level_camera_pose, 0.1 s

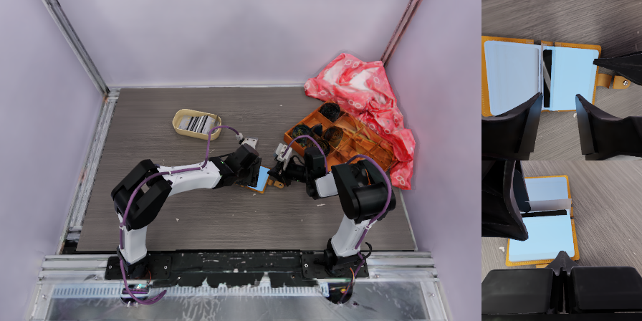R 91 945 480, -84 37 40, 43 -1 90, 0. L 14 939 456, 34 79 51, 93 -19 -33, 49. Camera 966, -1 87 49, 100 2 0
R523736370416537540543499590000 L504735364534579551593481467049

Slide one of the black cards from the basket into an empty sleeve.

R523737369417539540544501590000 L504732367535576554592480467050
